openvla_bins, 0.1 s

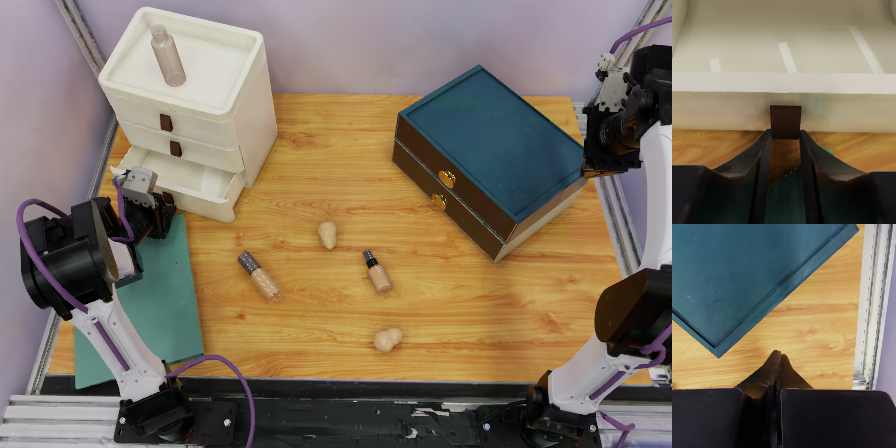R 410 -90 855, 4 4 100, 100 7 -4, 0. L -355 -39 1097, 29 -63 72, 95 26 -16, 20. Camera 960, 0 -51 -86

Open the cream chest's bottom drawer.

128 128 128 128 128 128 0 127 129 127 128 128 128 40
